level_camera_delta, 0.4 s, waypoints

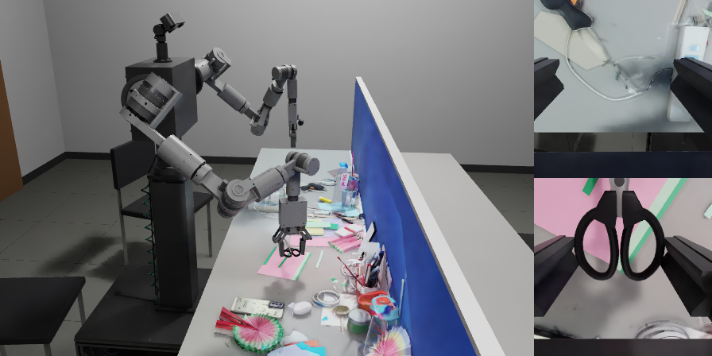R 87 834 1518, 0 100 1, 98 0 19, 61. L 128 648 2245, 4 100 -1, -9 -1 -100, 74. Camera 917, 0 34 94, 100 0 0

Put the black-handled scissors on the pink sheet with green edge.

R463520500500479500459 L500500500500500500500
